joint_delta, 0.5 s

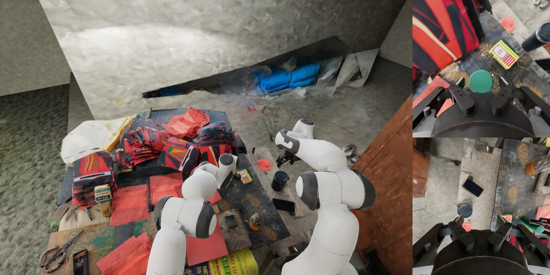R joints -11 18 -13 -107 10 122 100, 571 -500 210, -1 9 -100, -12 99 9, 85. L joints -27 45 -10 -90 15 155 -54, 640 -178 98, 30 -21 -93, -58 -81 0, 85. Camera -100 149 1194, 71 -17 -69, -23 -97 0

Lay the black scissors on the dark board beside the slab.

R500500500500500500500501 L507472494477497493502500
